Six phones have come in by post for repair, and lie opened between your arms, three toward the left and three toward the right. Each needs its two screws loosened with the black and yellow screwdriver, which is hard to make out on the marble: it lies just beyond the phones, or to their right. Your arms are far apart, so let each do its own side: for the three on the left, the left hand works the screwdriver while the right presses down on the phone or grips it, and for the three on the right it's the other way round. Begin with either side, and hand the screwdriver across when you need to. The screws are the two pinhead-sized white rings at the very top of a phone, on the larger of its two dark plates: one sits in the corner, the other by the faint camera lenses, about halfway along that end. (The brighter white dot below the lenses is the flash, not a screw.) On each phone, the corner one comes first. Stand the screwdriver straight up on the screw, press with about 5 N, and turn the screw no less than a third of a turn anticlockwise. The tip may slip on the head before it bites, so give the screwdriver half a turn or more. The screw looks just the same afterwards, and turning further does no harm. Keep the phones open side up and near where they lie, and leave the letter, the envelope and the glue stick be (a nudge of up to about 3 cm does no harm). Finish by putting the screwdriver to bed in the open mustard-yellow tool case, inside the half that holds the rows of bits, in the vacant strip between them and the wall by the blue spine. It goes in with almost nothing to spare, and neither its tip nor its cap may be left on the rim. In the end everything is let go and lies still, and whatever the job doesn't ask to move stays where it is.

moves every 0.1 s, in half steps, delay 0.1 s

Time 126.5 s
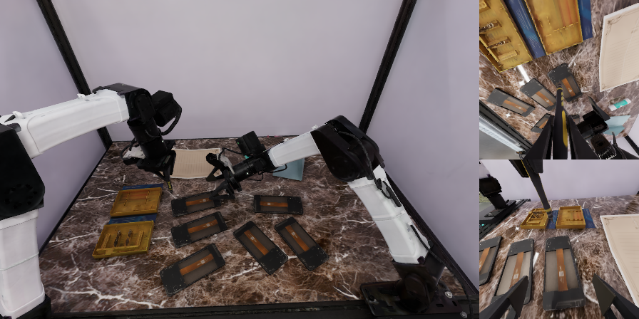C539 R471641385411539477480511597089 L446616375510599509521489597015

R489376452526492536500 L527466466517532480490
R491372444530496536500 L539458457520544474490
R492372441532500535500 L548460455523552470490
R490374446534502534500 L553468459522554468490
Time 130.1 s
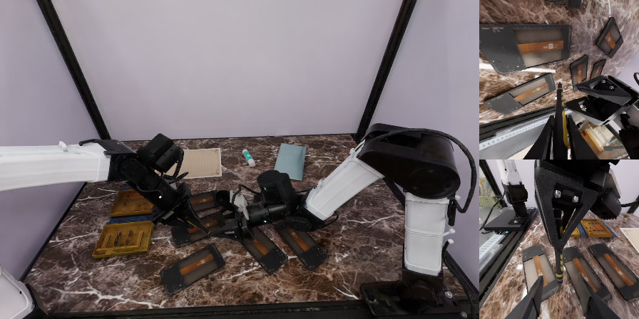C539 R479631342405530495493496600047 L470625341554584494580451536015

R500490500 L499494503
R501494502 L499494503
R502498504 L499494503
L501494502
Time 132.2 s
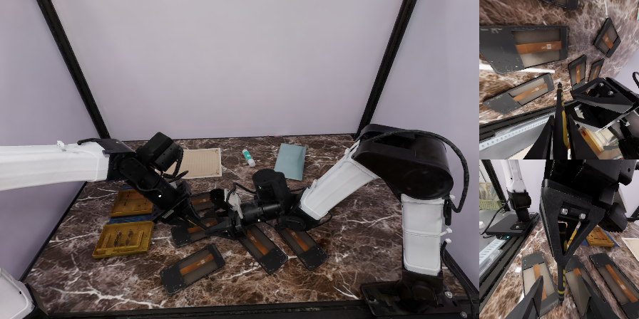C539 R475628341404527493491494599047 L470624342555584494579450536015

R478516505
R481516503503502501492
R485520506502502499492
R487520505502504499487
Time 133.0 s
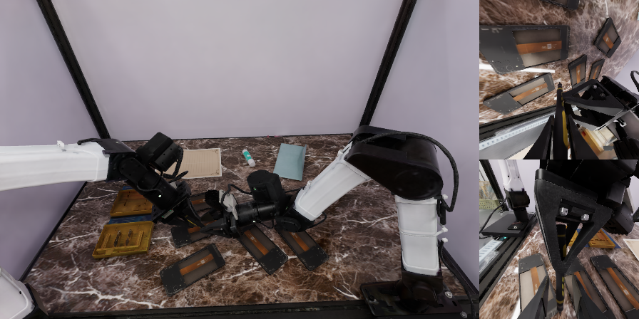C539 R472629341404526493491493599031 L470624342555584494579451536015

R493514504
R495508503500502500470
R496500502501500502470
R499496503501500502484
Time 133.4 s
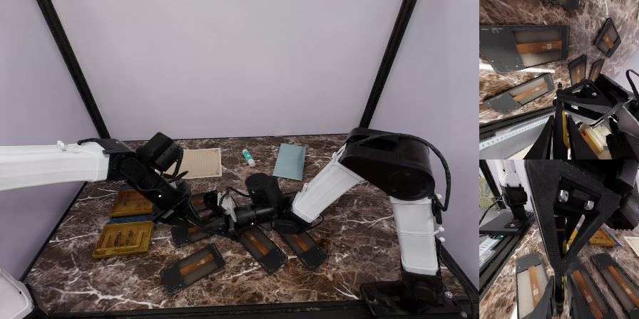C539 R471631342404527494492493599014 L470624342555584494579451536015

R498496501501500502490
R498496501501500502490
R498496501501500502490
R498496501
R498496501
R498496501
R501496502
R501496502
R500496500
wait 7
L500500500500500500519
L500500500500500500519
L500500500500500500517
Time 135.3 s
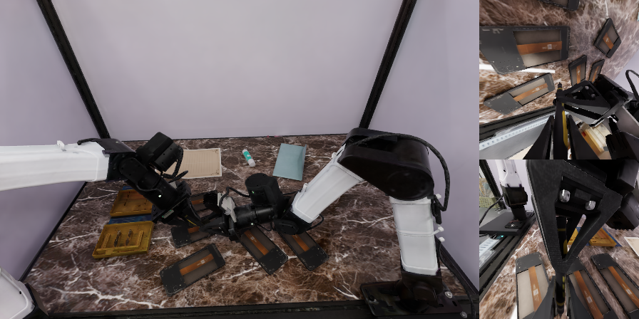C539 R471631342404526494492493599011 L470624342554584494579451536023

R502506499
R504510498
R504510498497500495490
R505512497497500495490 L489472501504500498500
R507512496497500495490 L477444503506500495500
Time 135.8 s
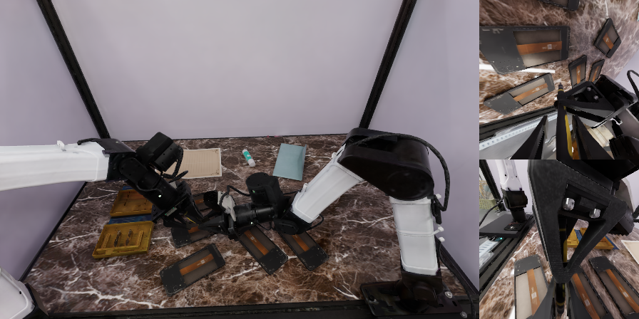C539 R471630342403525495492492599011 L470624342554584494579451536032

R507510496 L471428501508500494500
R511496494495502498490 L460422505512502494500
R515482494490504503490 L454430502513504495500
R524470494483508507490 L460450501520508494500
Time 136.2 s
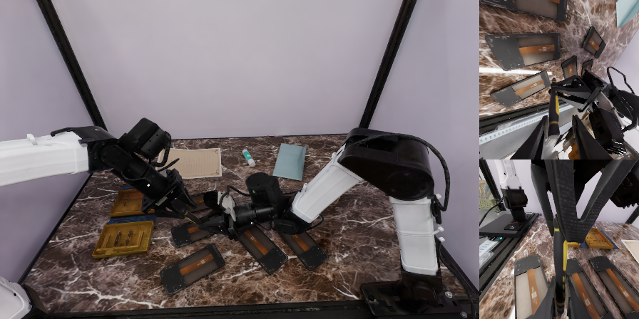C539 R471630342403525495493492599011 L466613343558582500577446535032

R532456497476510510490 L469462500526512493500
R535454502467514510490 L488484499536514490514
R532454510459516512490 L500508500542516490514
R532462515455518512490 L512526505547514487509
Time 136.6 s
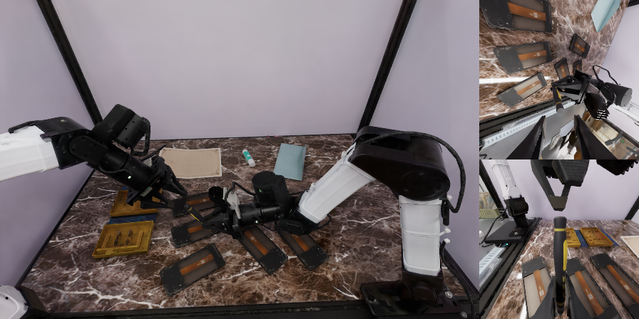C539 R474626341403522496496502600011 L462604343562578509574438524041

R534468523449520511490 L524526512554512483500
R533468528447520512490 L538518516560510480500
R531462529447520512490 L541512519562508477500
R527460531448520513490 L546506523563506474500
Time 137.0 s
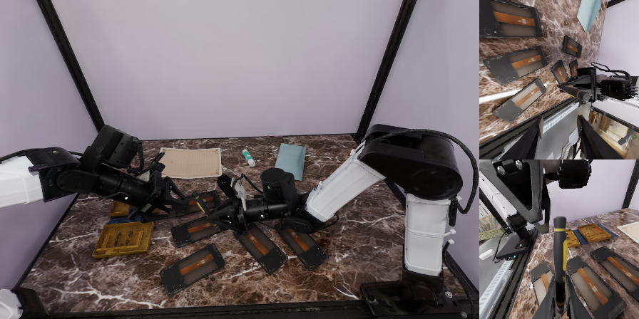C539 R477622343402518500504524597011 L464609340569570519570429507046

R527466531447520512490 L545504526564504471500
R527470531446518512490 L547518525560502473500
R527474531447518512490 L547528525555502476500
R523480522460514510490 L536518526544500481500
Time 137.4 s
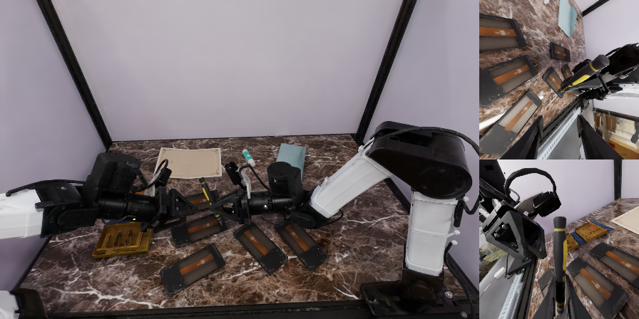C539 R479618348401514505511546588011 L469614340576557531562423488046

R524476519460512510490 L535508529545498479500
R525474518457512513490 L534498527550498474500
R527480522455514512490 L536498522552498471500
R527488522454514511490 L535498520551498471500
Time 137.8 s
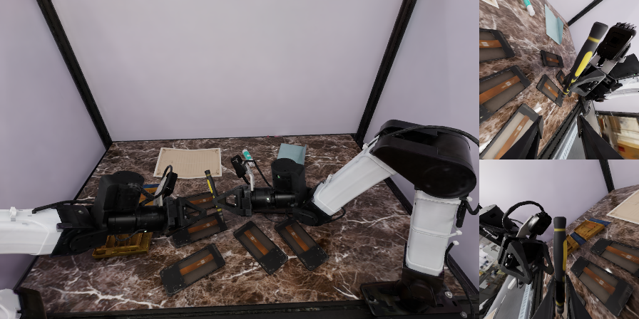C539 R481615351401512508514562577011 L474618341581544538555421474046

R523498518461512507490 L533486524544496472500
R520504512469510505490 L529472525541494474500
R519504510475508504490 L523470522534494478500
R515504508484506504490 L517478516526496484500
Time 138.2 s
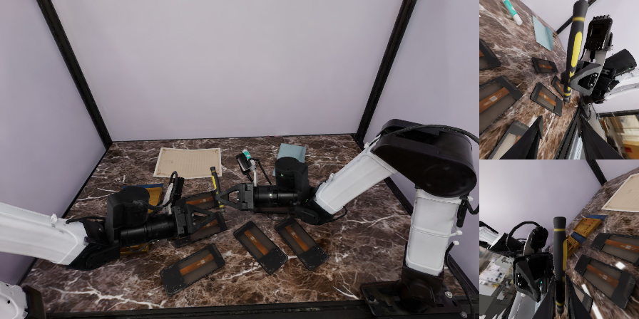C539 R483615353401511511515575564011 L480619343585530543547421462046

R513504507490506503490 L514488513520496490500
R512504505494504501490 L511496512513496495500
R512506505496504500490 L513498511512496496500
R511506503 L510496511510496497500
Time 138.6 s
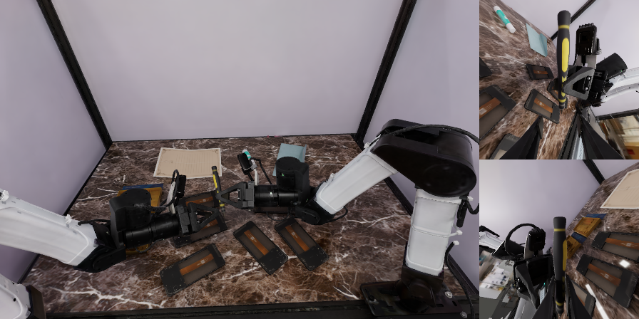C539 R483615353401511511515578561011 L482618344586524545544421458046

R511506503 L507492510512496496500
R511506503 L505490509512496496500
R508502503 L504490507510498497500
R504496503 L504494507508498498500
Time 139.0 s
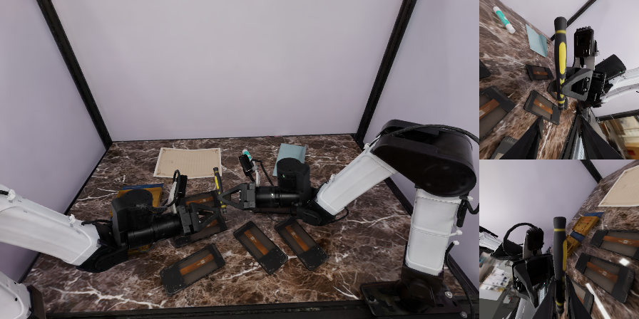C539 R484616354401512512517579559011 L482618345586523546544421458046

R501494502 L503496505508498498500
R500494500 L503496505508498498500
R500494500 L502496504506498499500
R500496500 L501494502
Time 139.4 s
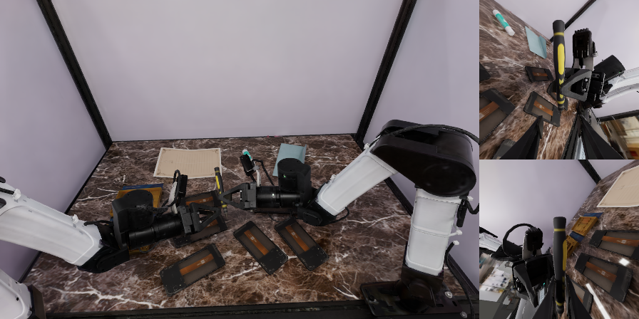C539 R484616354401511513517579559011 L483618345586522546544422456046

R500496500 L501496502
R500496500
hold
hold
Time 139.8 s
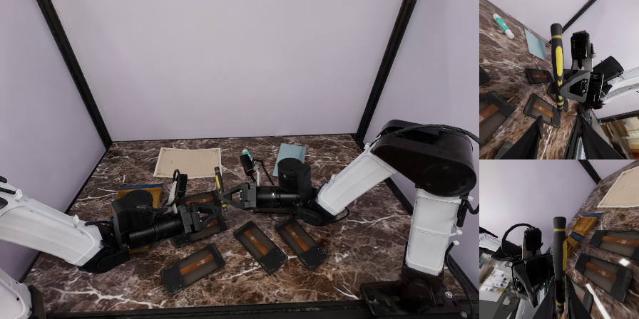C539 R484616354401511513517579559011 L483618346586521547544422455046

hold
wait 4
L512504505
L521504510
L525508514
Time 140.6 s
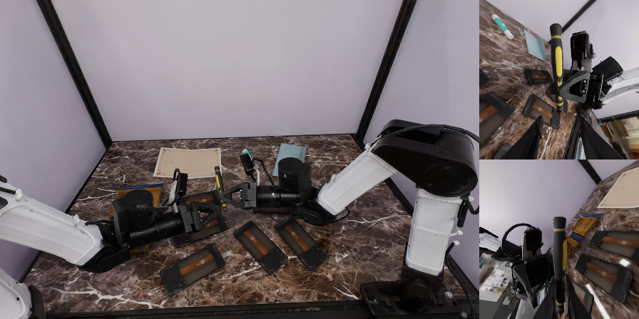C539 R484616354401511513517579559011 L484617346586520547543422455046

L520512512
L514512511496498500500
L514508509
L514506511
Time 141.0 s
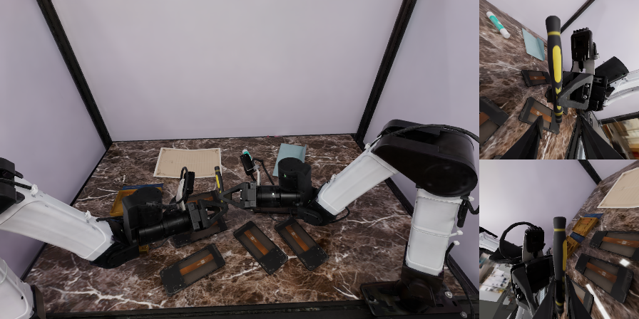C539 R484616354401511513517579559011 L487618348586521547543422455046

L514506511
L511506508
L507506505496498500493
L506506503496498500493
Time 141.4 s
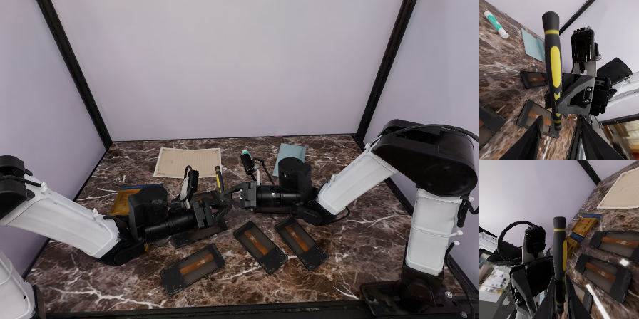C539 R485616355402511513517579559011 L489618349586520547544422455045

R498500496 L505508502496498500487
R498500496 L504510503496498500491
L501512502496498500494
R498498496 L499514503494498501500
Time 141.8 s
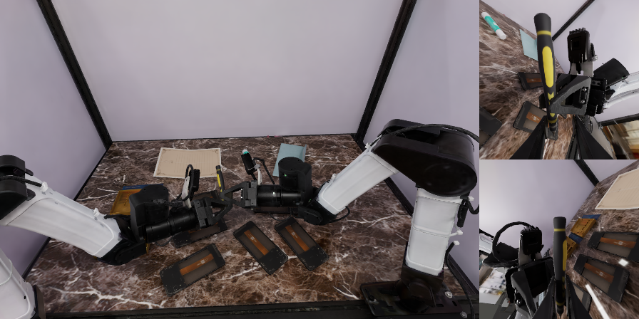C539 R485616355402511514518579559011 L490617349586519547543422454033

R497498495 L499514503494498501500
R498498496 L499514503494498501500
R498498496 L499514503495498503468
R497496495 L498512501495498503468
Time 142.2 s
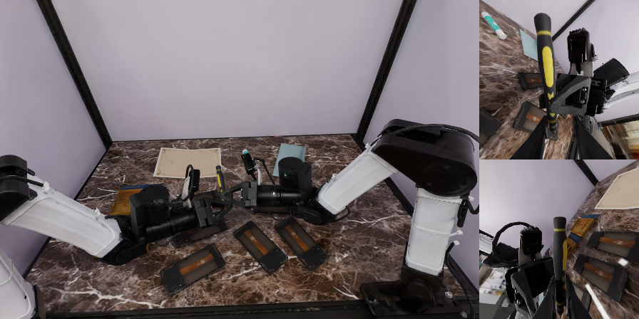C539 R485616355402512515518579559011 L490617349586519547542422454032

R497496495 L498512501496498502469
R497496495 L498512501496498502469
R498494496 L496510502496498502469
R495494496 L496510502
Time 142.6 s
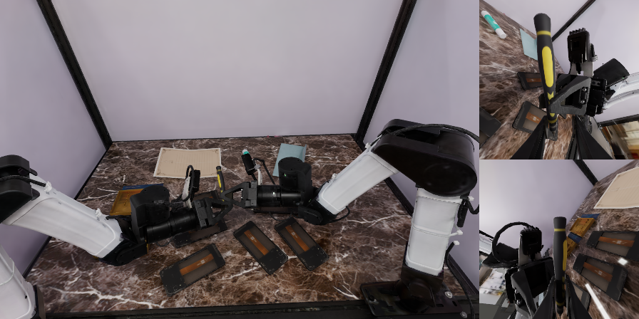C539 R485617355402512515519579558011 L491617349586519547542421455032

R495494496 L496508502
R496494497 L496508502
R496494497 L496508502
R496494497 L496508502
R496494497 L496508502
R496494497 L498508501
R496494497 L496508502
R496494497 L496508502
R496494497 L498508501
R496494497 L498508501
R496494497 L498508501
R496494497 L496508502
R496494497 L498508501497500504514
R496494497 L498508501
R497494499 L498508501497500504496
R497494495 L502500495503504501487
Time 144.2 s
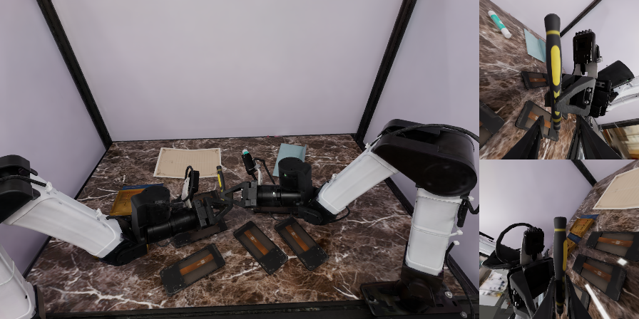C539 R485617356402512516519579558011 L490618350585520549544421458041

R496494493 L503502492504504503491
R497492490500494504490 L501504493502504504500
R498492492500494504490 L499504494502504504500
R498492492500494504490 L498504496
R498492492500494504490 L499510498
R498492492500494504490 L502514499499506503500
R498492492500494504490 L503520501497506504500
R498492492500494504490 L502524504495508503500
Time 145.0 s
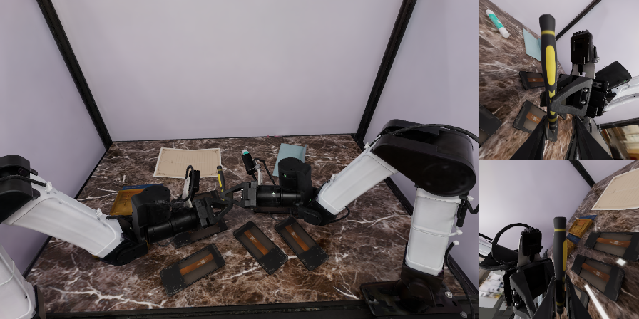C539 R485617356402513517520579558011 L490618350585520549543420458032

R497490490500494504490 L501522502495508503500
R497488490500494504490 L503518501496506505500
R496484488501494506490 L502516499497506504500
R496484488501494506490 L502516499497506504500
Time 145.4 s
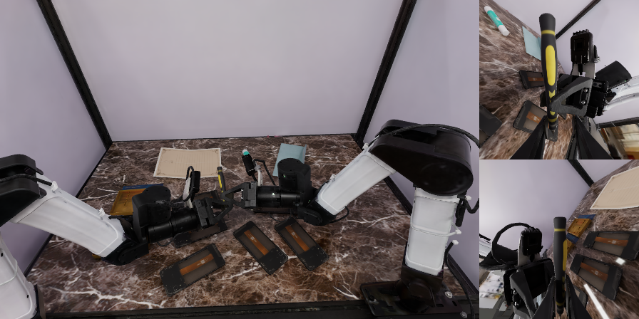C539 R485618357402514517521579558011 L491619350586520548542419458032

R496484488501494506490 L502516499497506504468
R496484488501494506490 L502516499497506504468
R496484488501494506490 L502516499498504505469
R496482488501494506490 L502516499498504505490
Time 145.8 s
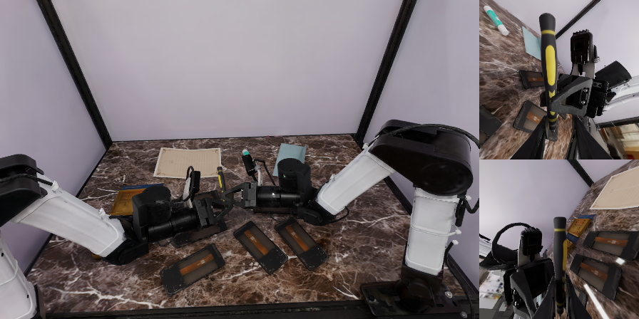C539 R485618357402514517521579558011 L491619350586520547542419458032

R496484488501494506490 L502516499498504505490
R496482488503494505490 L502516499498504505490
R496482488503494505490 L502516499498504505490
R496482488501494506490 L502514499498504505490
R496484488501494506490 L502516499498504505490
R496482488501494506490 L502516499498504505490
R496482488501494506490 L502516499498504505490
R496482488501494506490 L502516499498504505490
R496482488501494506490 L502516499498504505490
R496482488501494506490 L502516499498504505490
R496482488501494506490 L502516499498504505490
R496484488501494506490 L502516499498504505490
R496482488501494506490 L502516499498504505490
R496484488501494506490 L502516499498504505490
R496482488503494505490 L502516499498504505514
R496482488501494506490 L502516499498504505500
R496484488501494506490 L502516499498504505500
R495484487501492506490 L506508495502508504487
R495484487501492506490 L506506495502508504486
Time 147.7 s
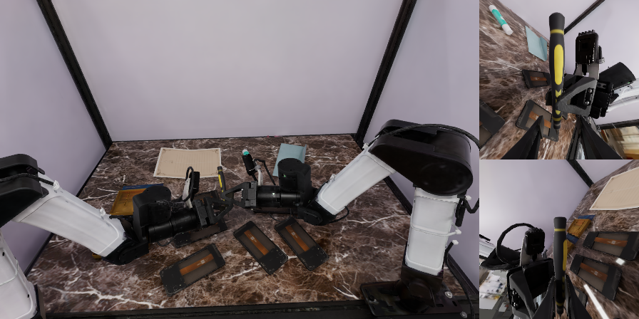C539 R486618357402513518521579558011 L490620351585521548542419460042

R495484487500492504490 L504508495502506504490
R496482484501492506490 L501514497501504506500
R496482484501492506490 L501514497501504506500
R495484487501492506490 L501514497501504506500
R495484487503492505490 L500520500500506509500
R495484487503492505490 L502524504500508509500
R495484487503492505490 L503530505498510510500
R495484487501492506490 L505534509499512512500
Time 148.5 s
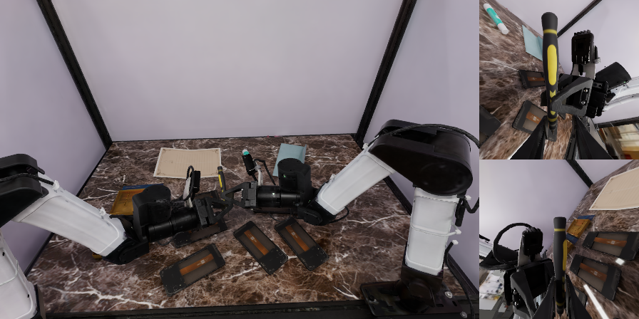C539 R486618357403514518522579557011 L491619351586520547541418459032

R494484485501492506490 L503534505499510512500
R494482480501490506490 L501532502499508512500
R492480477503490505490 L500532500499506512500
R492480477503490505490 L500530500499506512500
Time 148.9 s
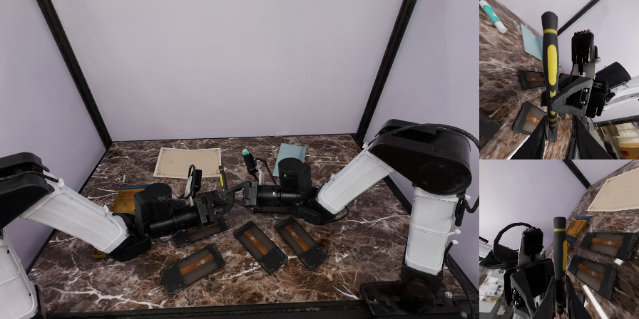C539 R486619359403514519523579557011 L491620352587519545540418459032

R492480477501490506490 L500530500499506512469
R492480477501490506490 L499530498499506512469
R492480477501490506490 L499530498499506512470
R492480477501490506490 L499530498499506512470
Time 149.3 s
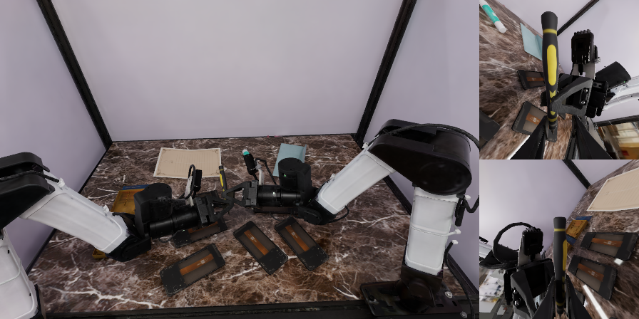C539 R486619359403514519523579557011 L491620352587519545539418459031

R492480477501490506490 L500530500499506512470
R492480477501490506490 L500530500499506512490
R492480477501490506490 L500530500499506512490
R492480477501490506490 L499530498499506512490
R492480477501490506490 L500530500499506512490
R492480477501490506490 L500530500499506512490
R492480477501490506490 L499530498500506513490
R492480477501490506490 L499530498500506513490
R492480477501490506490 L500530500500506513490
R492480477501490506490 L500530500502506512490
R492480477501490506490 L500530500501506511490
R492480477501490506490 L500530500502504512490
R492480477501488506490 L499530498500504513490
R492480475501488506490 L499530498500504513490
R492480475501488506490 L499530498500504513490
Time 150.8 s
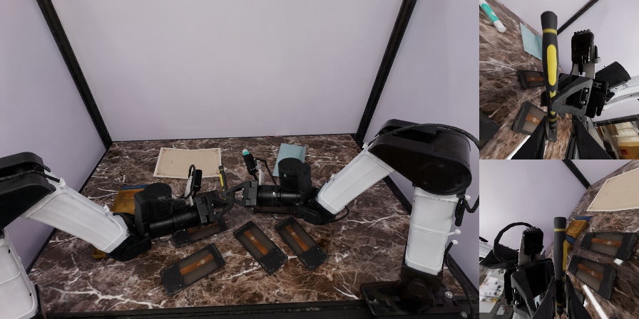C539 R486619359403514520523579557011 L491620352588519544539418459031

R492478475501488506490 L499524494500504509514
R492480475501488506490 L499518489501502506512
R492480475501488506490 L498514483500502504512
R492480475501488506490 L501502477
R492480475501488506490 L502500474503502501500
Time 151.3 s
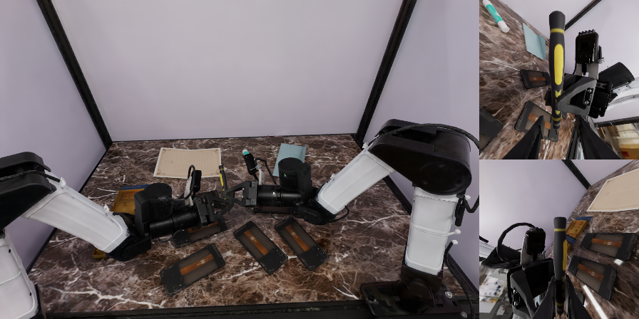C539 R486619359403514520523579557011 L491621353587520546540418460042

R492480475501488506490 L502496470502502499500
R492480477501490506490 L501496472
R492480480501492506490 L501498477504506500500
R493482483503492505490 L501498484505508502500
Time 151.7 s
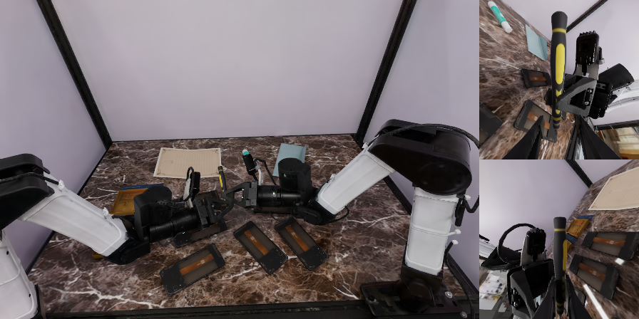C539 R486619358403514518522579557011 L490620352585520548541417462042

R493482483503492505490 L501500488505508502500
R493484483500492504490 L500502487505508502492
R493482483500492504490 L500500487505508502492
R493482483500492504490 L500502487505508502494
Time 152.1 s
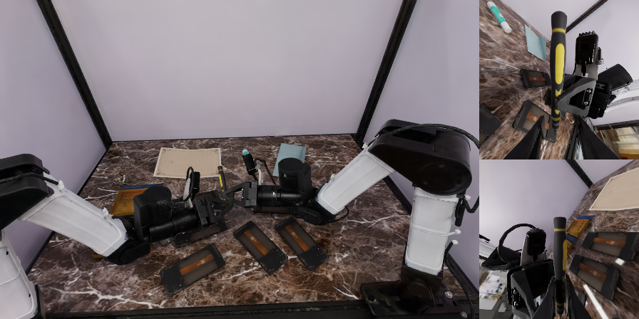C539 R486618358403513518521579558011 L491620351586519548540417462038

R493484483500492504490 L499506489505508504500
R493484483500492504490 L499506489505508504500
R493484483500492504490 L498506488505508504500
R493484483500492504490 L500506487505508504500
R493484483500492504490 L500506487505508504500
R493484483500492504490 L500506487505508504500
R493484483500492504490 L500506487505508504500
R493484483500492504490 L500506487505508504500
R493484483500492504490 L500506487505508504500
R493484483500492504490 L500506487505508504500
R493484483500492504490 L500506487505508504500
R493484483500492504490 L500506487505508504500
R493484483500492504490 L500506487505508504500
R493484483500492504490 L500506487505508504500
R493484483500492504490 L498506488505508504500
R493482483500492504490 L498506488505508504500
R493484483500492504490 L499510476508506507500
R493484483500492504490 L499514464514506509500
R493484483500492504490 L497514468514506509500
R495484487500494504490 L498514465514506509500
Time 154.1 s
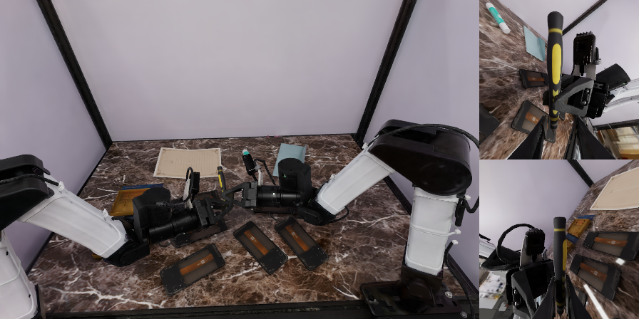C539 R486618357402513517521579558011 L491620351585518549540417461036

R498484492502496504490 L498516465514508511500
R499484494 L499516467513510511500
R499484498 L500516470510510511500
R500484500 L501516479508512511500
